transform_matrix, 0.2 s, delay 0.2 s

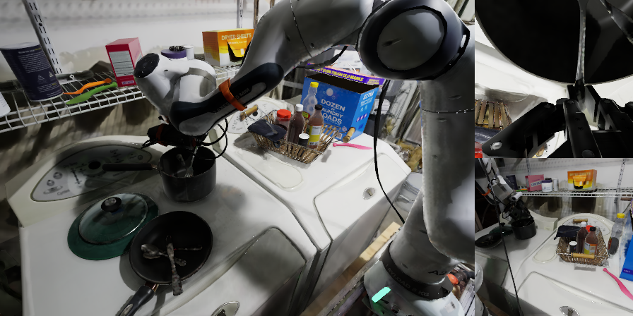R 639 215 138, 27 -45 -85, 82 57 -4, 16. Camera 13 526 557, 64 -50 -58, -60 -80 3
matrix: -0.500 0.822 0.272 0.639 0.690 0.568 -0.449 0.215 -0.524 -0.037 -0.851 0.138; gripper: 0.016

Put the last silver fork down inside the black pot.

matrix: -0.493 0.820 0.291 0.634 0.703 0.573 -0.422 0.224 -0.512 -0.004 -0.859 0.113; gripper: 0.000
